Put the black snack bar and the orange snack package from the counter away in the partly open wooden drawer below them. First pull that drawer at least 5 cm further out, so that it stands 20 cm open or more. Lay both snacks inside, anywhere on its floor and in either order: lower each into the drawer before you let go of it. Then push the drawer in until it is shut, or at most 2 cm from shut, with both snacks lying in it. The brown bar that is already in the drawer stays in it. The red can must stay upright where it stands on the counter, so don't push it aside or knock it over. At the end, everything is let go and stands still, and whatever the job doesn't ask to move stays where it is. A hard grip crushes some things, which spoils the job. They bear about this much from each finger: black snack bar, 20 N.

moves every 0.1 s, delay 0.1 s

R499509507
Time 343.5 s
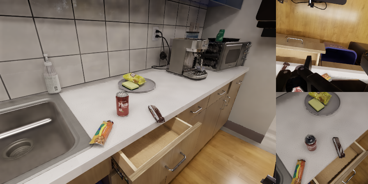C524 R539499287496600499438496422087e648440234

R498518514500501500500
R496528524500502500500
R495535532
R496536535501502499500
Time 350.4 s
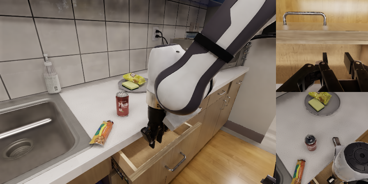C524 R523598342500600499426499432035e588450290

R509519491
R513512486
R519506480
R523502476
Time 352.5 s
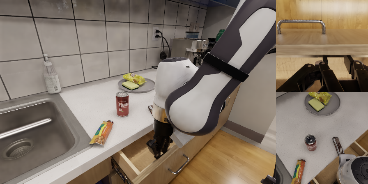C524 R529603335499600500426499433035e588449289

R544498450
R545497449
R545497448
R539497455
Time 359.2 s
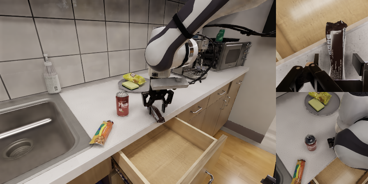C524 R526584378500600497403499475062e588456300

hold
R501501498
R502500498
R502500498
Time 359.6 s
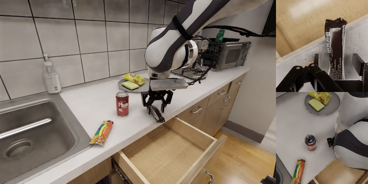C524 R526585379500600497403499475062e588456300

R502499497
R502499498
R501499498
R501498498
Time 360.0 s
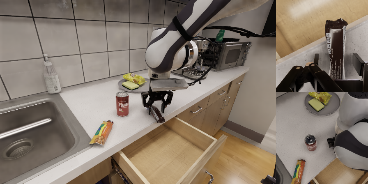C524 R526585379500600497403499474062e588456300

R501498499
R501497499
R501497499
R501497499
R501498499
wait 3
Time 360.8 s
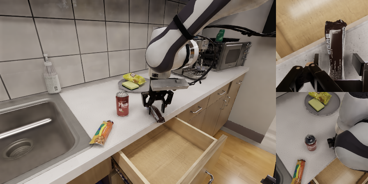C524 R526585378500600497403499474062e588455300

hold
hold
R500500501499500500467
R500500501499500500467
R500500501499500500470
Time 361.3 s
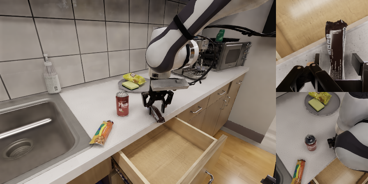C524 R527585378500600498403499474050e588455300

R500500500499500500480
R500500500499500500490
hold
hold
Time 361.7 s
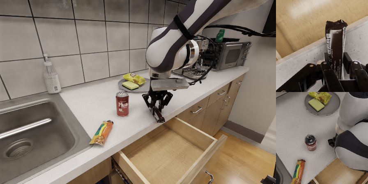C524 R527585378500600497403499474030e589455300

hold
hold
hold
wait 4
R498500501
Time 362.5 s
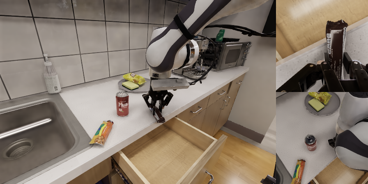C524 R527585378500600497403499474030e589455300

R498500501
R498495502
R498490502
R500476500
R502463497
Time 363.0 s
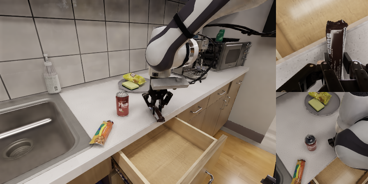C524 R526583379500600496403499474030e589454299

R507453492
R511447488
R511460488
R510476489
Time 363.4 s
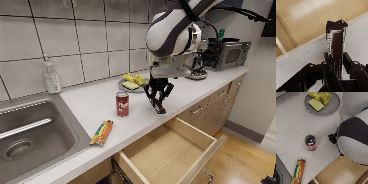C524 R527570378500600496403499474030e592451296

R509492490
R508500492
R507502493
R506501495
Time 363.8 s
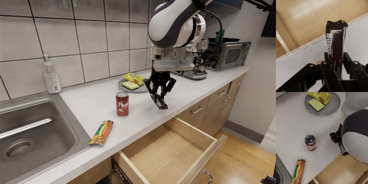C524 R528568376500600496403499474030e594449294

R505499496
R503498498
R502497500
R500498502
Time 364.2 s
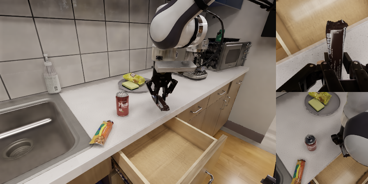C524 R529568375500600495403499474030e594448293

R499500503
R498502502
R498502502
R498502501
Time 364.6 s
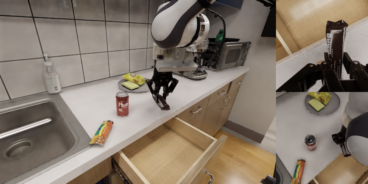C524 R529567375500600496403499474030e595447293

R498501501
R499501501
R499501501
R499501501
R499501501
R499501502
R499501502
R500501502
R499501502
R499501501
R499501501
R499501502
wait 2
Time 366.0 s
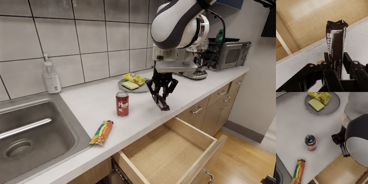C524 R529568375500600497403499474030e595448293

hold
hold
hold
hold
hold
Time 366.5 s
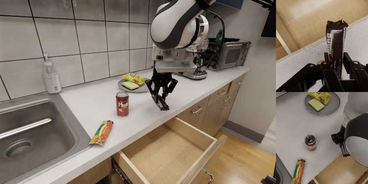C524 R529568376500600497403499474030e595447292

hold
R510499493500501500500
R520498486500503500500
R532498477500504500500
R541496469500505500500
R545494464501506501500
R546499461501507501500
